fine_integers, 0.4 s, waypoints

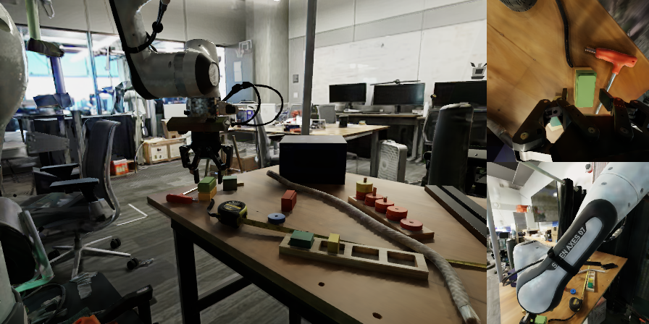R 483 339 43, 1 0 -100, -62 78 -1, 56. Camera 61 -304 257, 63 75 -21, 76 -65 -3
48264,33885,4268,-10274,29558,-62,5582

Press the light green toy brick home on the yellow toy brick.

47540,33634,6842,-10336,29705,-41,1555
